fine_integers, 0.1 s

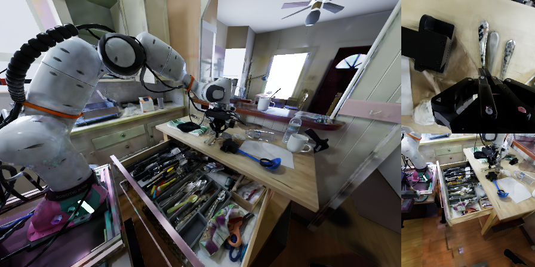R 691 -107 48, -6 -1 -100, -37 93 1, 5. Camera 162 -539 405, 59 67 -46, 76 -65 3
69123,-10676,4833,5818,-30278,-42,523

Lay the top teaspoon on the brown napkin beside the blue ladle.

69628,-10704,4318,5234,-30181,205,7
